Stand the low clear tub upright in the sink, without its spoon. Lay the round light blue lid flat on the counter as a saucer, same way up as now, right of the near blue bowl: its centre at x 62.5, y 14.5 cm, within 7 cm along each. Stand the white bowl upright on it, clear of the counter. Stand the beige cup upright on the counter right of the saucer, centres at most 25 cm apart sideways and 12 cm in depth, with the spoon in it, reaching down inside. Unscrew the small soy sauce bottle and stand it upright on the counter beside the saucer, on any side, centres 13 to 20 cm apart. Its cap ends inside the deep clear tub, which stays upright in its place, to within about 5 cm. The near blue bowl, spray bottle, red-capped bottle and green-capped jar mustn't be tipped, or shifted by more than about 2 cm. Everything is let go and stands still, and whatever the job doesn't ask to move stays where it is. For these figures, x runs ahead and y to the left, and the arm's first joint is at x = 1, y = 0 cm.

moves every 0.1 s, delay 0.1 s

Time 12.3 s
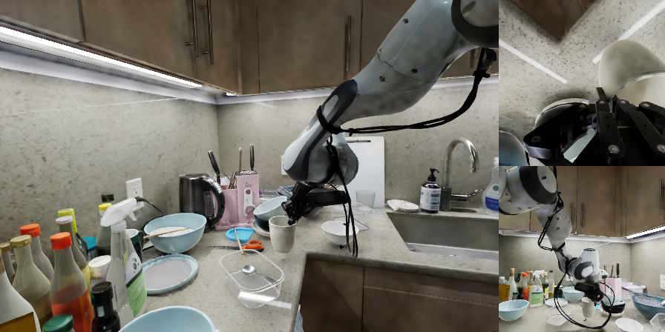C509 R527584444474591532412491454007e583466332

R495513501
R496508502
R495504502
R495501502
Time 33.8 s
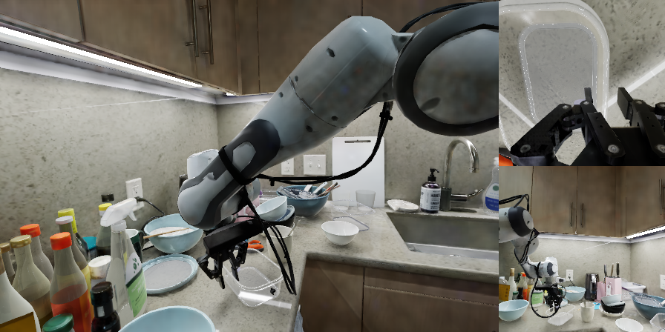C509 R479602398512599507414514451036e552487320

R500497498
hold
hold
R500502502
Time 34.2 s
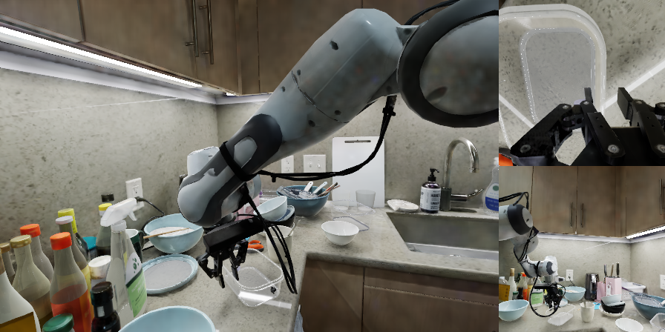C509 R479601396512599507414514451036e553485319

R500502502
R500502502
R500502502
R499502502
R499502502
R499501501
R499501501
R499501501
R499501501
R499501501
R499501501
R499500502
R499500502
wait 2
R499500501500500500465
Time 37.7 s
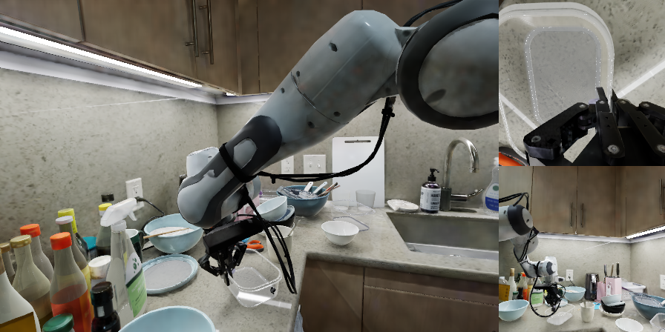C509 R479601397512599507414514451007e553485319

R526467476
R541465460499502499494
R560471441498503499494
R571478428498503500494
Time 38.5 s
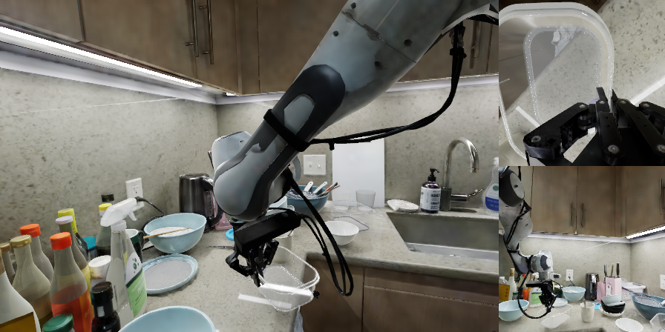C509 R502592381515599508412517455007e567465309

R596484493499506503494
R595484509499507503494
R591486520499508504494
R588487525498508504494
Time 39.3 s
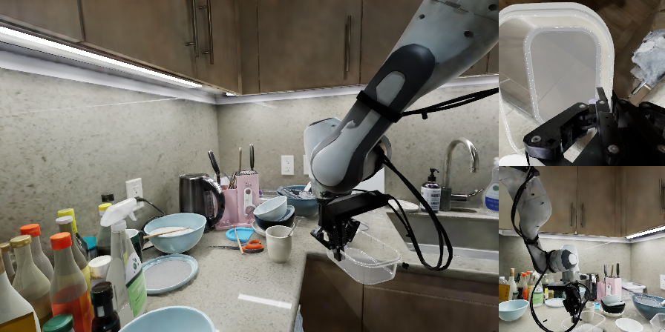C509 R554586399516599505405517475007e590452311

R575492534499509503494
R574492536499510503494
R572493540499510504494
R571495543499510503494
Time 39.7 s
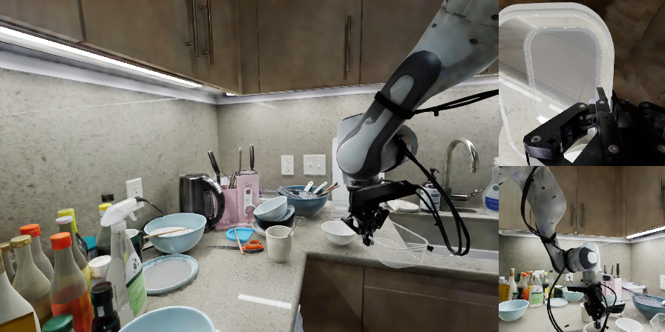C509 R579584412516599503402516487007e595453316

R571500545498510502494
R572504546497510501494
R571507546497509501494
R572509547496509501494
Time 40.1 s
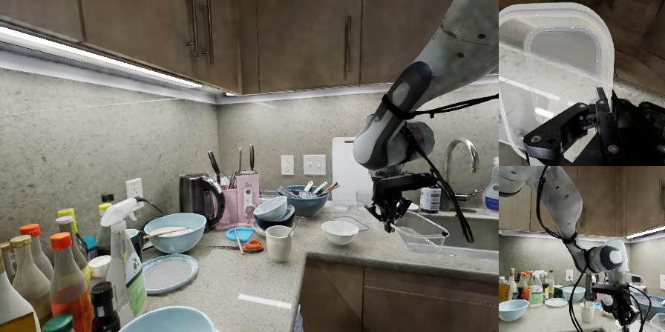C509 R602582428515599503401515500007e596456324

R571510548496509501494
R570510549496509502494
R569511551497509502494
R568511552497509502494
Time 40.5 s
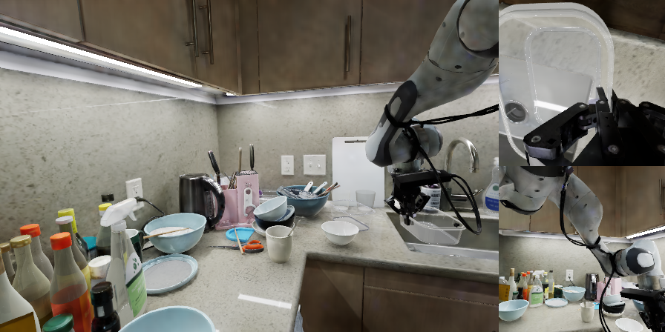C509 R626584442516599501402516512007e596465337

R568511553497509503494
R568511554498509503494
R566514554498508504494
R563517553498507504494
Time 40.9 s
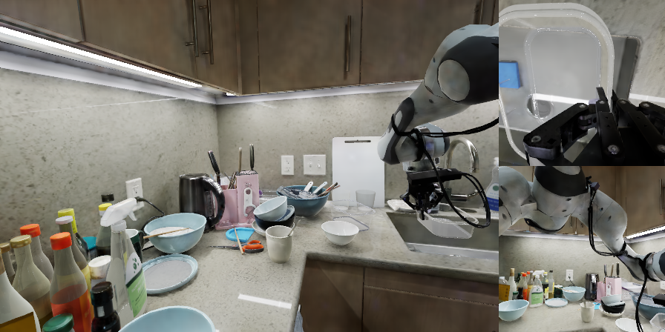C509 R649586457517599498404517524007e603477352

R550524545498505504494
R538529539499504503494
R520529527499502503494
R506525519499501503494
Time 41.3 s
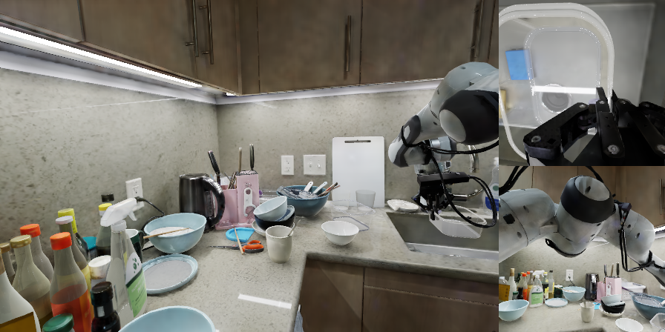C509 R667594469516599496406517531007e614494363

R497514512500500503494
R493503508500500504494
R493496506500501504494
R495492504500501504494
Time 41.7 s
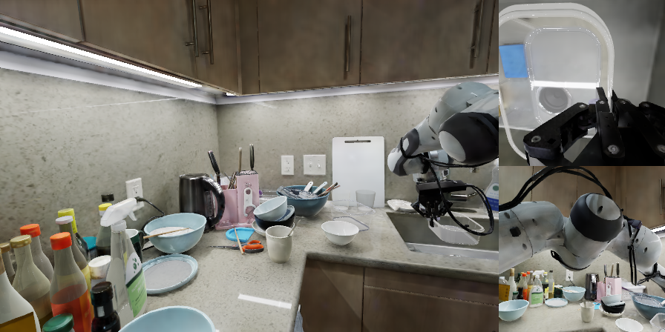C509 R668600471517598495406517530007e616501366

R496493502500501504494
R497494501500501504494
R498496500500501504494
R498497500
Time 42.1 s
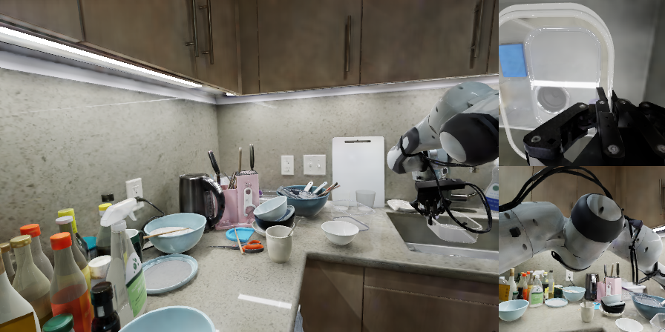C509 R667598472515599495406516530007e617501366

R498499500
R498499500
R498500500
hold
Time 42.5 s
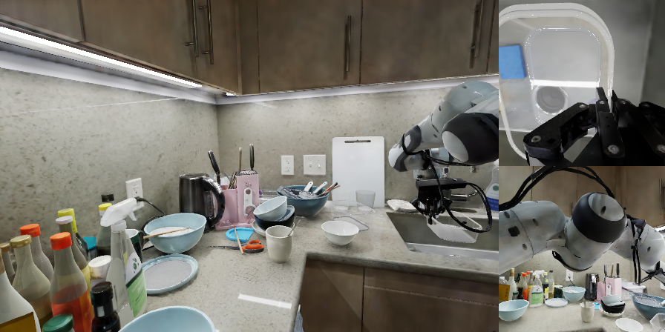C509 R667598472513599495406514531007e618502366

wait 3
R500506499
R500513499
R501532499
R501549499
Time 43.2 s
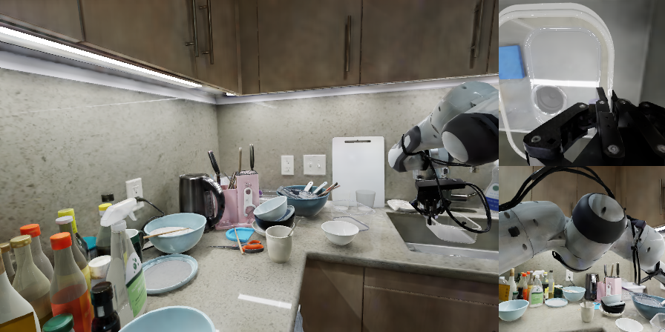C509 R666599472512599495406513531007e618503366

R503567500
R505578503502500498494
R507577506503500498494
R507571508503500498494
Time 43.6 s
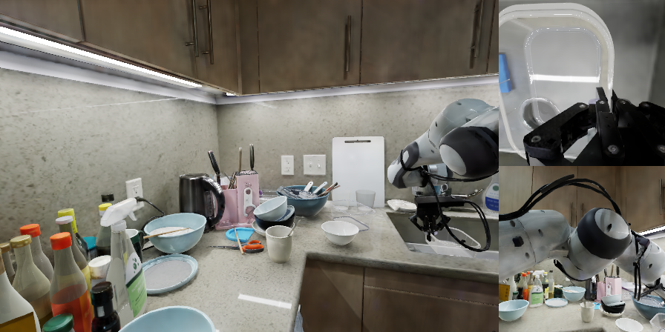C509 R665616469511599492406513530007e619510368

R506555510504500498494
R506542512504501498494
R505528513504501498494
R504519513504502498494
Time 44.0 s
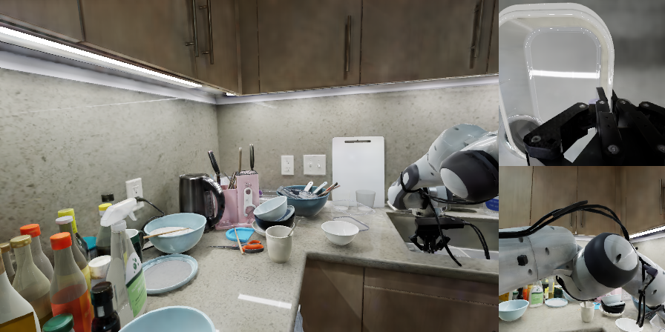C509 R666634468512599492405514529007e621521369

R504514512504502498494
R504511510504502498494
R504509509504502498494
R504508508504502498494
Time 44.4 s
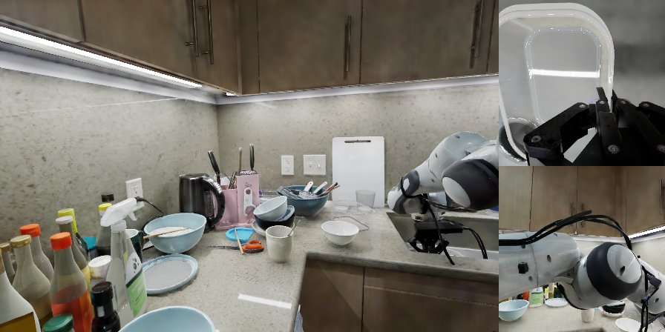C509 R666637469512599493405514529007e622525370

R503506508503502498494
R503505508503502498494
R503505508503502498494
R504504507503502498494
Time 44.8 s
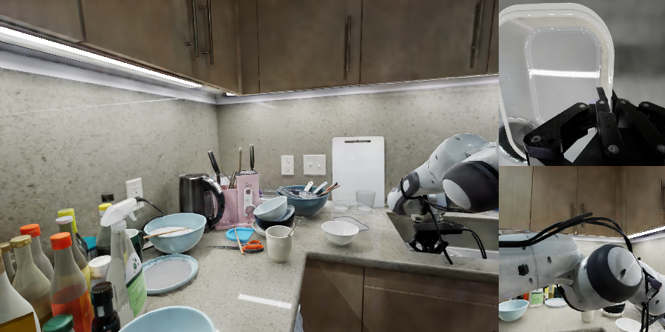C509 R666638470512599493405514529007e622526370

R504504506503502499494
R504504505503502499494
R503503504
R501502502
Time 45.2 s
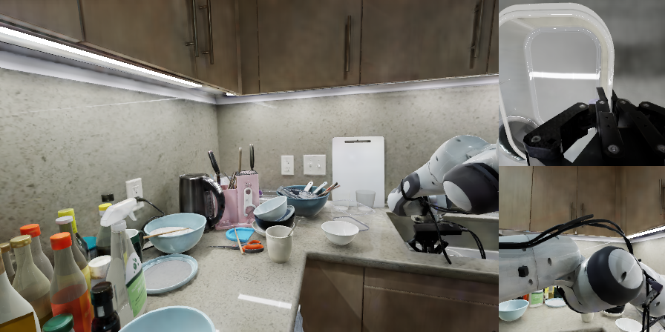C509 R667638471513599495406514531007e623527369

hold
hold
hold
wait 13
R500501499499499500528
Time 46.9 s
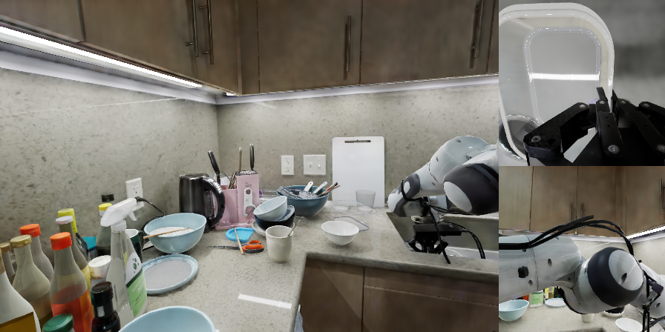C509 R667639472513599496406513531007e623528369

R500501499499499500528
R500501499499499500526
R502498499500499499516
R504496501500500499507
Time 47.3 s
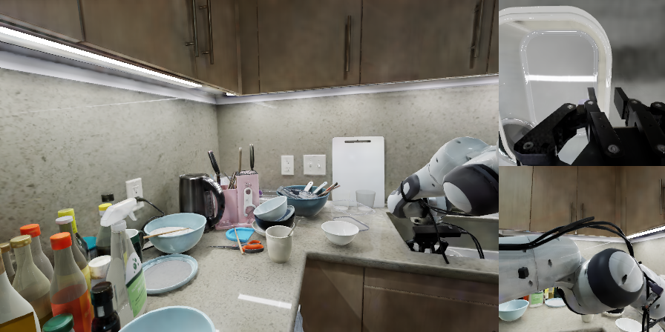C509 R666640471512599495406513531031e623528369

R504495501
R503495500
R503495500
R502495500
R501496500
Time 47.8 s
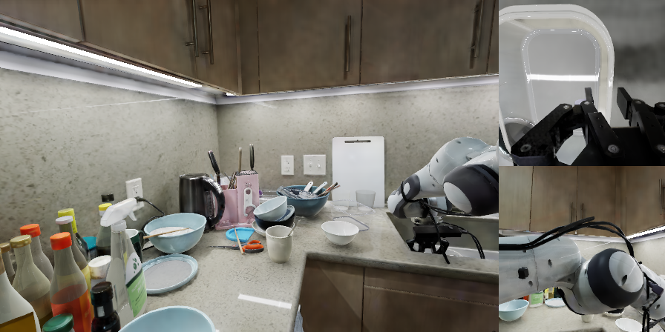C509 R667640472513599496406514531035e623528369

R500497500
hold
R499495498
R499490498
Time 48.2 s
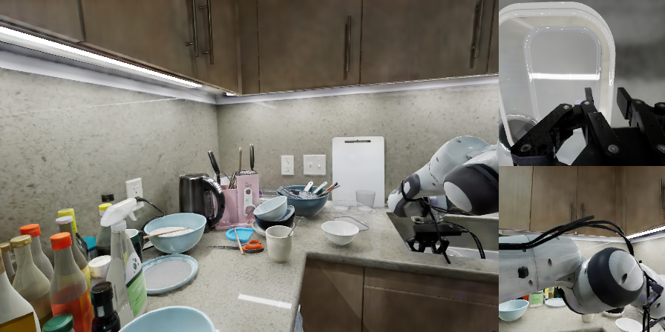C509 R667639472513599496406514531035e623527369

R499474498
R498458497
R497437494
R495421490497500501500
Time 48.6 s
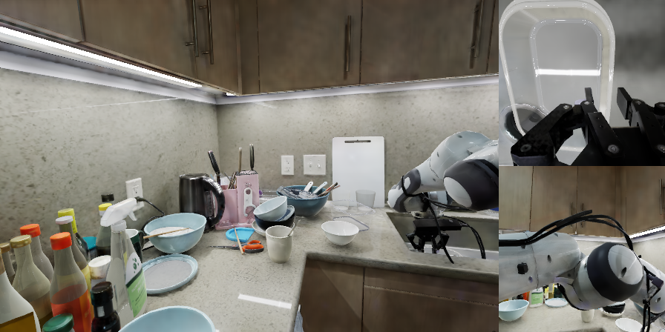C509 R668632475514599498406514531035e623523369

R487415486497499502500
R479415482497498502500
R459430477499496503500
R443444473500494503500
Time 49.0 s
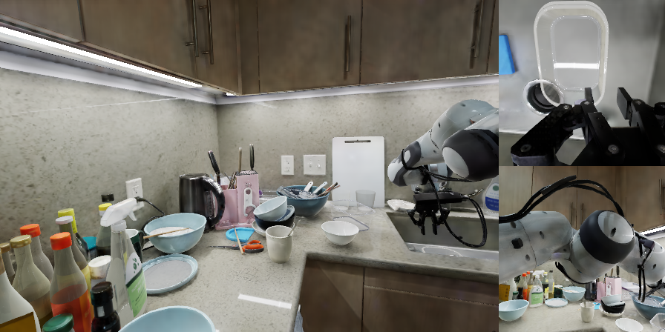C509 R667607476515599500406514531035e619508367

R422463469501492503500
R410474468503490503500
R404481467505489503500
R404483465506489503500
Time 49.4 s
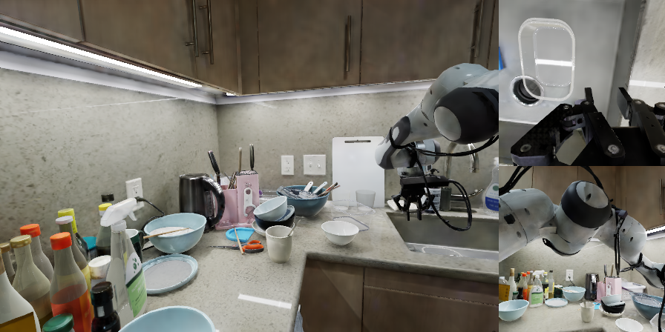C509 R646593473512599503403511524035e608490361

R406482465507489503500
R407480465507490503500
R408479466507491503500
R407478467508491504500
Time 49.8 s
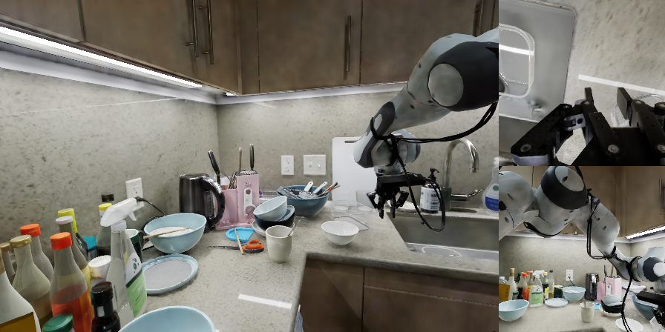C509 R618587468510599511401508512035e597478351

R407478469508491504500
R408479470508491504500
R409479471508491504500
R410480472508491504500
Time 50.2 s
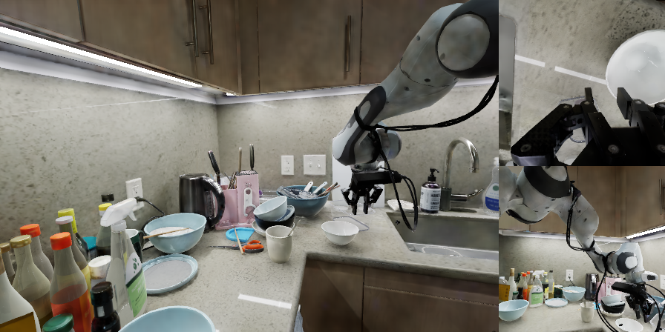C509 R589580462505598520400505501035e591469340

R410480473508491503500
R411480474508491503500
R411481475508491503500
R411483476508491503500
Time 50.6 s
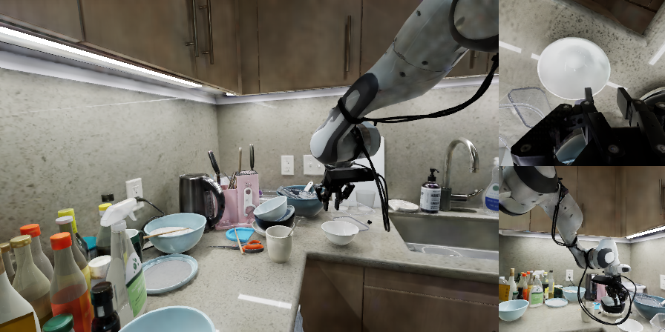C509 R558573455499596529401503489035e585464331

R412489476508491503500
R412494476508492503500
R412501476509492503500
R412505477509493503500
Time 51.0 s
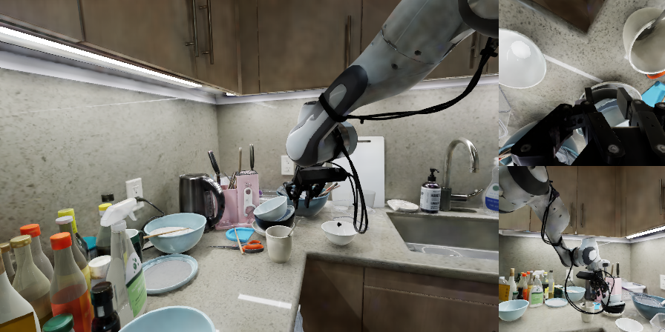C509 R534569449494593535402501479035e581464326

R412513479509494503500
R412520482508495502500
R412529485507497502500
R412535488505498501500
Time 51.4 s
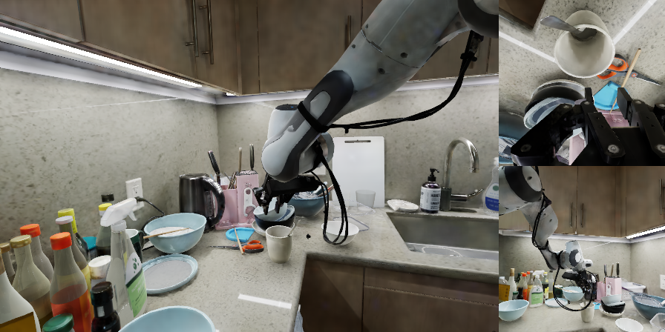C509 R508570439488590541404500472035e573466323

R411541491504499501500
R411545492503500500500
R410548493
R410549492
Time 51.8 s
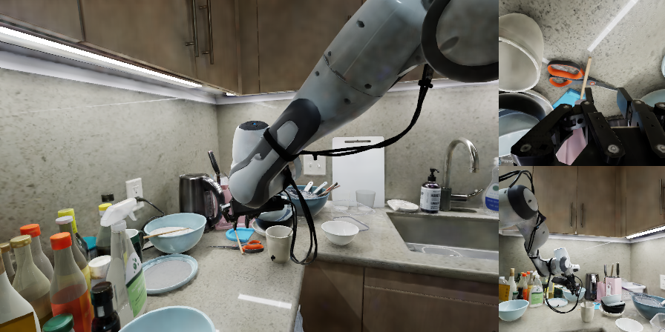C509 R483580433486589544405500469035e561477322

R415547492
R421543493
R438535497
R453527500
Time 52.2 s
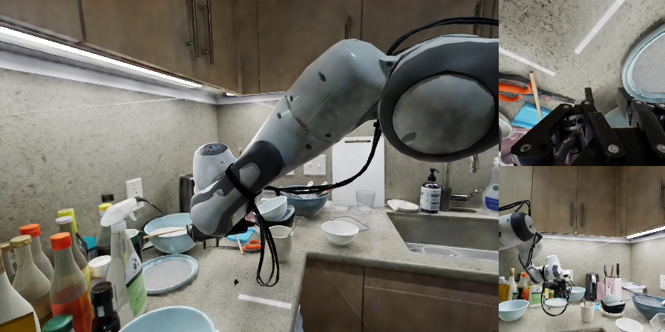C509 R460591427486589544405501469035e550494323

R471518503
R483511504
R491507505
R496505504
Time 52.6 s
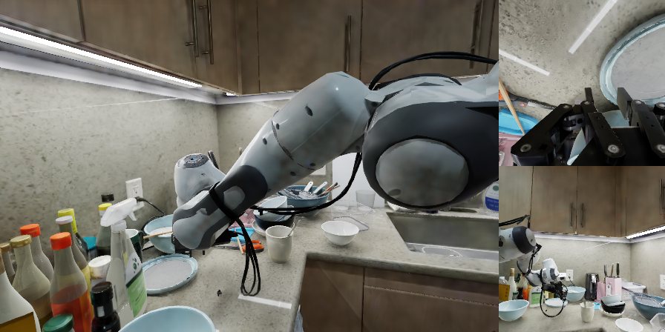C509 R451596426486588545405501469035e547504324

R497505502
R498506501
R497507500
R497506499
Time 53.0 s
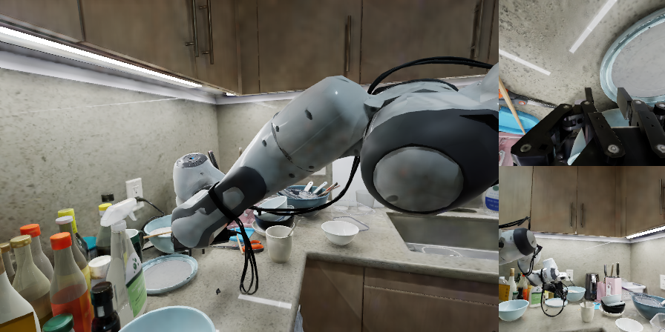C509 R451596427487588545405501470035e546505325

R498504499
hold
hold
R500498499
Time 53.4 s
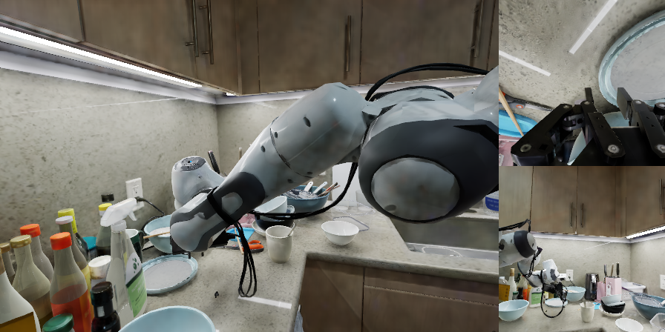C509 R450597428487588545405501470035e546507325

R501498499
hold
hold
hold
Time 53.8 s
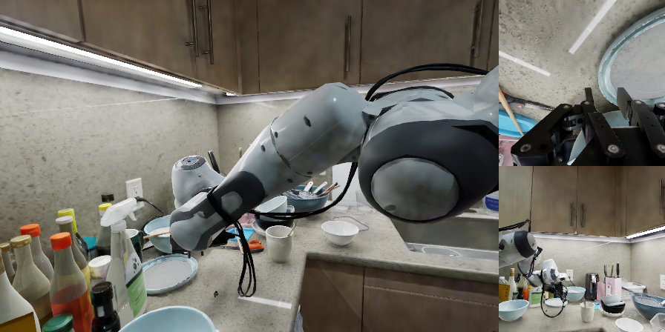C509 R450597428487588545404501471035e546507325

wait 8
R501500498
R501500498
R501501498
hold
hold
hold
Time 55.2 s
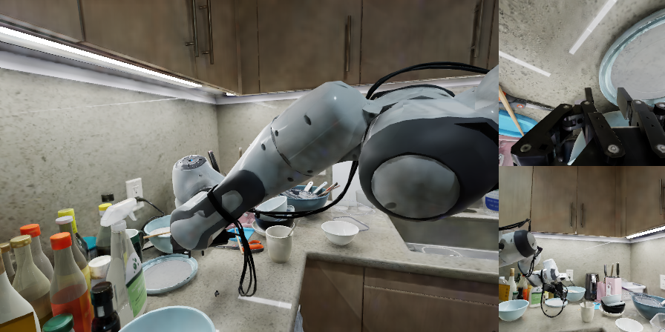C509 R451597427487589545404501470035e546507325

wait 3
R498502503
R497505505
R496512507
R494519510
R494525511
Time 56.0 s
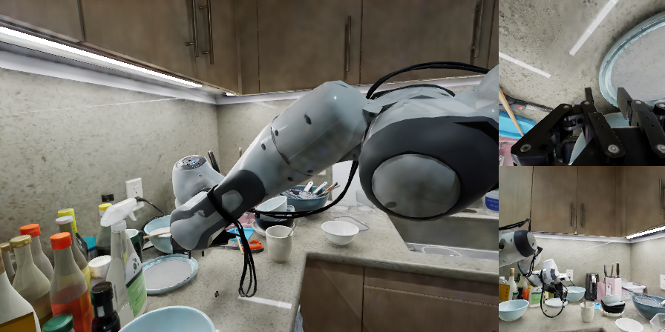C509 R451598427487589544404501471035e546507325

R493528512
R492526511
R491522511
R490515510502500503500
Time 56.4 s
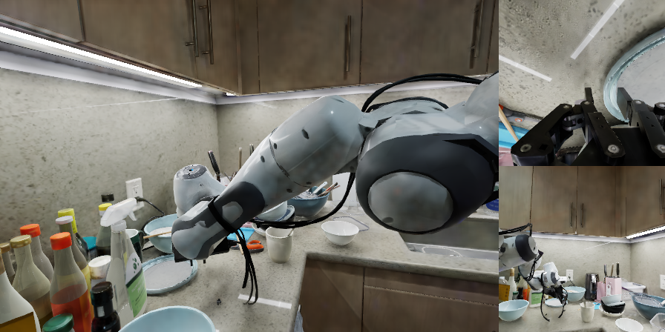C509 R452604427489589543404502471035e546511327

R490510510502500503500
R490506510502500503500
R490504510502500503500
R491504510502500503500
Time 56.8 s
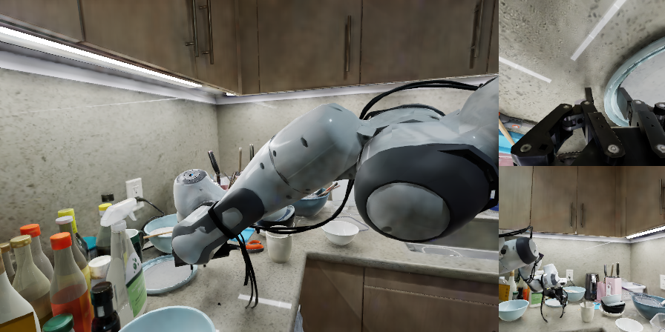C509 R451606427489590543405502470035e546513327

R492505509502500503500
R492504508502500503500
R491501506502500502500
R491501504
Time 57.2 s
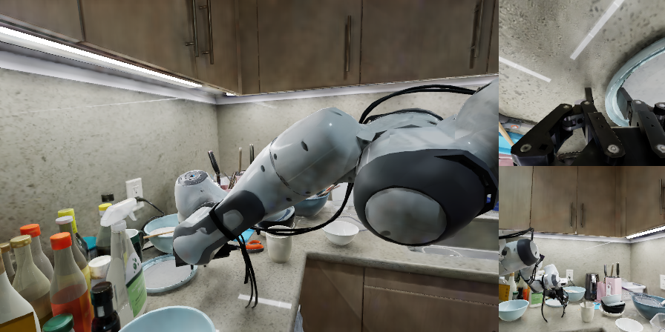C509 R451607429488589543404502471035e546515328

R492501503
R493501502
R495501501
R497501500
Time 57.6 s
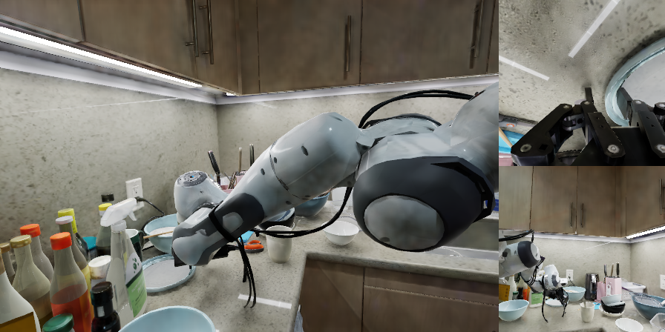C509 R450607430487589544405501470035e546517329

hold
hold
hold
R502501499
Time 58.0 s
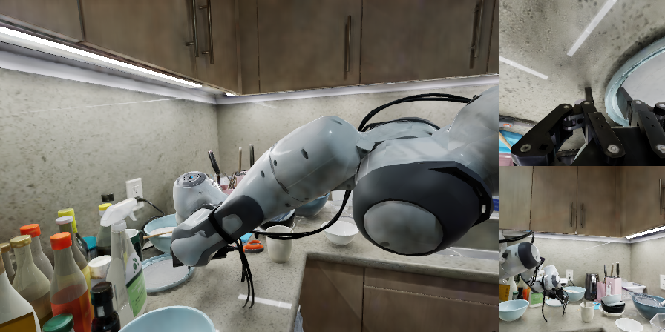C509 R449607430486588545405500470035e546518329

R502501499
R502495499
R502489499
R500477501
R498464502
R496466504
R496472506
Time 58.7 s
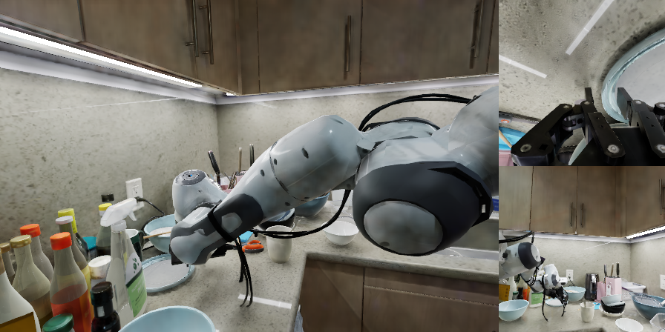C509 R447605430485588545405499470035e546518329

R499487504
R500502503
R501512502
R501516502
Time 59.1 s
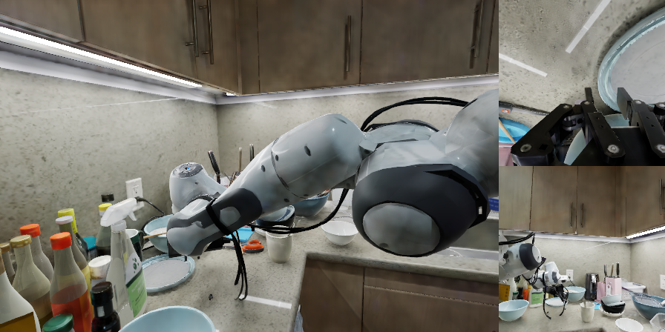C509 R446604431486588545404500471035e547520330

R500511502
R499504502
R500501501
hold
